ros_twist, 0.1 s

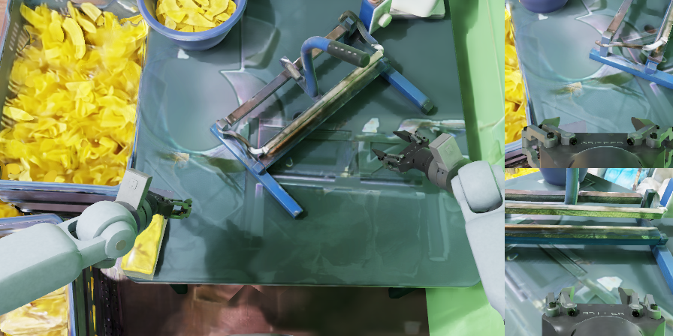R 581 -303 80, 58 41 -70, 61 -79 5, 65. L 455 187 139, 47 -22 -85, -41 -91 1, 102. Camera 115 14 1306, 32 -1 -95, -2 -100 0

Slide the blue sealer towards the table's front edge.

right_twist: {linear: {x: 0.091, y: -0.128, z: -0.007}, angular: {x: -0.07, y: 0.07, z: 0.01}}
right_gripper: {position: 0.065}
left_twist: {linear: {x: -0.129, y: 0.108, z: -0.017}, angular: {x: 0.10, y: 0.06, z: 0.29}}
left_gripper: {position: 0.103}
